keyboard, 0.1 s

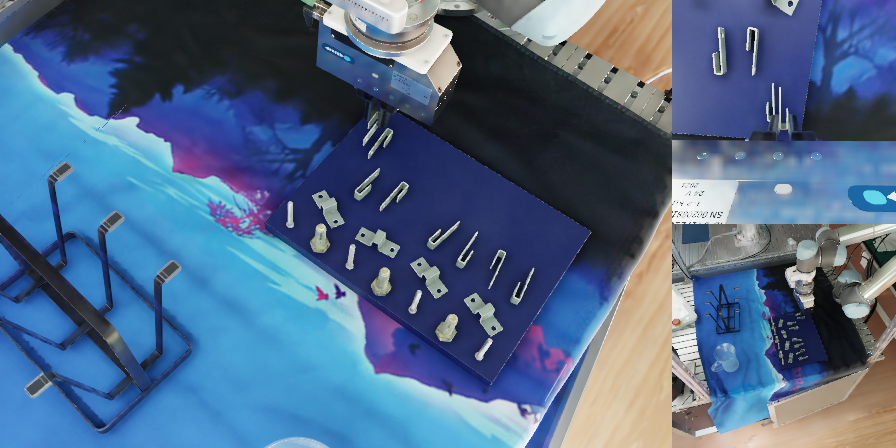R 85 669 526, 0 100 1, -85 -1 53, 9. Camera 725, 5 87 49, 100 -5 0

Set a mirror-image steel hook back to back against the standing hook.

> a1 w1 x6
